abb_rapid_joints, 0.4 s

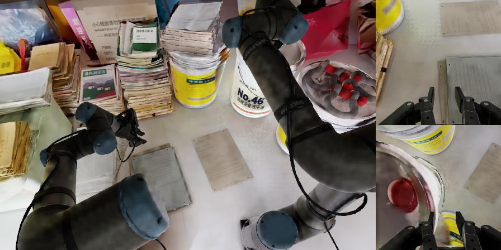R joints -74 -98 -73 -93 83 147, 597 -285 407, 11 -10 -99, -73 66 -15, 40. L joints -63 -79 -132 -63 62 103, 415 201 148, 14 -48 -86, -96 -27 -1, 40. Camera -86 9 1005, 55 -2 -84, -4 -100 -1
T_ROB_R: MoveAbsJ [-74.2,-98.3,-72.6,-93.0,82.7,147.3], vmax, fine, tool0;
T_ROB_R: g_MoveTo 40.4;
T_ROB_L: MoveAbsJ [-62.6,-79.3,-132.4,-63.5,61.8,102.8], vmax, fine, tool0;
T_ROB_L: g_MoveTo 39.6;

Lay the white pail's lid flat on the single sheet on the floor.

T_ROB_R: MoveAbsJ [-76.3,-101.4,-65.9,-96.3,82.9,145.3], vmax, fine, tool0;
T_ROB_R: g_MoveTo 40.1;
T_ROB_L: g_MoveTo 39.7;
